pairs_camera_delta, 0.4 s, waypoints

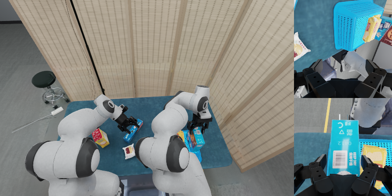R 337 235 969, 3 92 38, -99 6 -8, 69. L -90 224 995, 66 69 29, 72 -50 -47, 85. Camera 1154, 1 -63 -78

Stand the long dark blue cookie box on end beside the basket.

R: position x=+4 y=+0 z=+2 rotation rx=+1.1 ry=+0.1 rz=+0.1 grip=+16 | L: position x=-138 y=-1 z=-6 rotation rx=+4.7 ry=-26.0 rz=+3.2 grip=+1
